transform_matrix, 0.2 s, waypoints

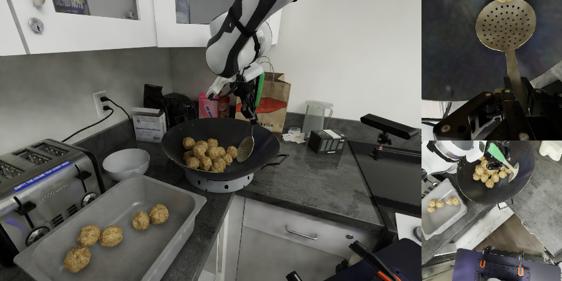R 596 -81 225, -6 -39 -92, 70 -67 24, 17. Camera 47 362 492, 80 -39 -46, -44 -90 1
matrix: 0.708 0.703 -0.064 0.596 0.630 -0.670 -0.392 -0.081 -0.318 0.237 -0.918 0.225; gripper: 0.017

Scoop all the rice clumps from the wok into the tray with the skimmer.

matrix: 0.690 0.723 -0.039 0.609 0.659 -0.650 -0.378 -0.070 -0.299 0.235 -0.925 0.220; gripper: 0.000
